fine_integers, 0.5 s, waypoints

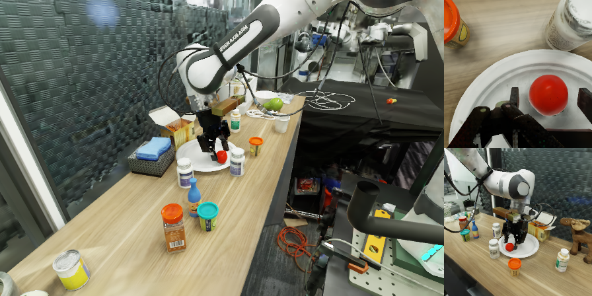R 591 3 33, -34 0 -94, 3 100 -1, 63. Camera 246 588 470, 43 -74 -52, -86 -50 0
59065,268,3283,-472,-27989,29,6308

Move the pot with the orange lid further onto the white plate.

57968,-1321,10325,-536,-28313,-43,6344
